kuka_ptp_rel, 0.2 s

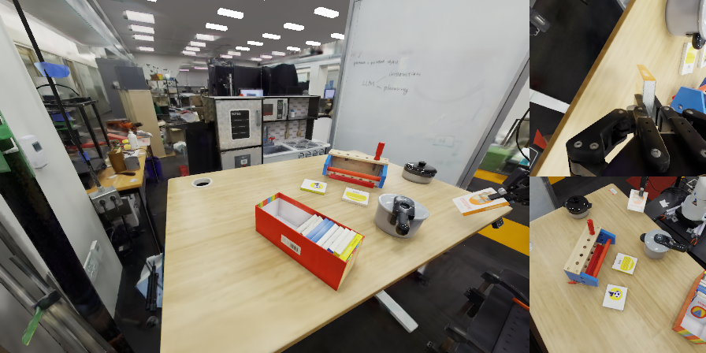R joints -27 -28 -34 -166 41 134 -34, 282 -204 109, 57 36 -73, 61 40 68, 13. Camera 241 647 406, 77 -46 -45, -50 -86 2

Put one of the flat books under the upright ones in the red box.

PTP_REL {A1 -1.12, A2 -2.15, A3 1.35, A4 0.34, A5 -2.41, A6 -1.82, A7 0.22}
GRIP(0.2)
